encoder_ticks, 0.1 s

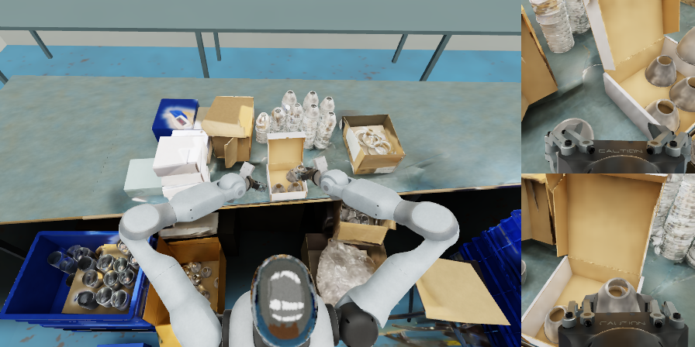R joints -115 -45 73 99 124 -17 17, 657 -168 133, 68 25 -69, 35 -94 0, 55. L joints -51 -56 89 -95 -118 29 -23, 638 35 95, 56 -33 -76, -58 -81 -7, 93. Camera -90 46 1227, 56 -2 -83, -5 -100 -1
740,1541,2874,3175,3460,1858,2246,55,1469,1414,3065,972,705,2374,1792,93

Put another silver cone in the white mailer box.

720,1497,2894,3172,3489,1876,2275,51,1473,1429,3068,921,632,2294,1672,96
